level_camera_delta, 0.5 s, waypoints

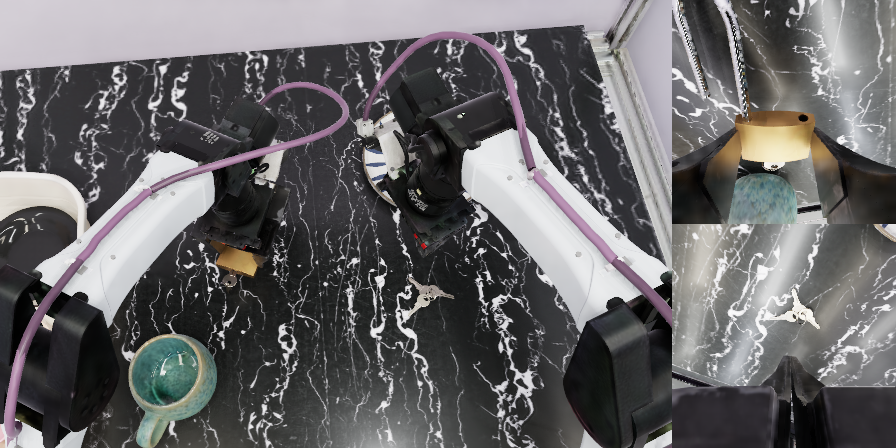R 103 721 301, -17 98 8, 83 10 55, 0. L -142 790 322, 5 99 12, 95 -1 -30, 57. Camera 847, -1 91 42, 100 1 0

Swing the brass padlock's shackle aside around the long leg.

R500502498497499499500 L532525483506499501459
